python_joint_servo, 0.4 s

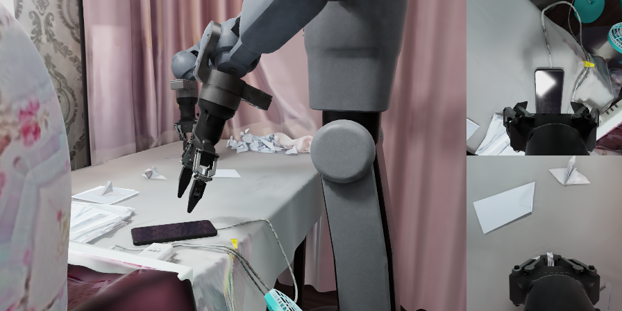R joints 30 67 -90 69 38 -21 -57, 514 -84 24, -12 16 -98, 98 20 -9, 12. L joints -28 19 95 -136 53 -2 61, 228 426 59, 25 23 -94, -67 74 0, 90. Camera -148 1044 294, 40 -89 -20, -91 -41 0
right.servo_j([0.520, 1.170, -1.573, 1.207, 0.655, -0.375, -0.989])
right.gripper.move(0.012)
left.servo_j([-0.490, 0.332, 1.667, -2.373, 0.925, -0.043, 1.057])
left.gripper.move(0.090)

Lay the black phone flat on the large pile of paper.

right.servo_j([0.524, 1.169, -1.572, 1.212, 0.657, -0.384, -0.988])
right.gripper.move(0.028)
left.servo_j([-0.477, 0.263, 1.731, -2.304, 0.946, 0.012, 0.993])
